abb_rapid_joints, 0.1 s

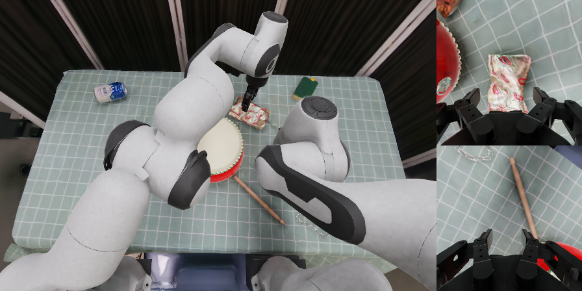R joints 27 -21 -27 -163 -9 138 118, 327 -223 134, -10 5 -99, -43 90 9, 47. L joints -34 63 0 -48 -3 99 -142, 609 -169 75, -20 9 -98, 88 -43 -22, 85. Camera 128 -42 855, 36 -1 -93, 0 -100 1
T_ROB_R: MoveAbsJ [27.0,-20.9,-26.7,-163.1,-9.1,138.1,118.4], vmax, fine, tool0;
T_ROB_R: g_MoveTo 46.9;
T_ROB_L: MoveAbsJ [-34.1,63.0,0.5,-48.1,-2.5,98.9,-141.9], vmax, fine, tool0;
T_ROB_L: g_MoveTo 84.8;

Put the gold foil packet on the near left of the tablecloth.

T_ROB_R: MoveAbsJ [26.0,-23.6,-24.6,-164.6,-14.7,134.7,115.3], vmax, fine, tool0;
T_ROB_R: g_MoveTo 47.1;
T_ROB_L: MoveAbsJ [-34.2,63.1,0.6,-47.7,-2.4,98.6,-142.2], vmax, fine, tool0;
T_ROB_L: g_MoveTo 85.0;
